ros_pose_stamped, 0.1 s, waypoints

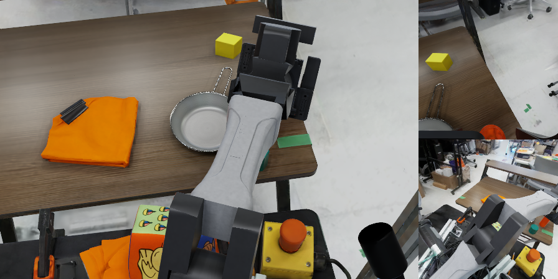R 612 -245 73, 72 -29 -63, -38 -93 0, 74. Camera 5 -72 819, 58 -6 -81, -10 -100 0
pose: {position: {x: 0.6117, y: -0.2452, z: 0.0727}, orientation: {x: 0.886, y: -0.176, z: 0.422, w: 0.081}}
gripper: {position: 0.0740}

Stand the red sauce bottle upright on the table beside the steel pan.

pose: {position: {x: 0.5993, y: -0.2404, z: 0.1211}, orientation: {x: 0.881, y: -0.175, z: 0.430, w: 0.085}}
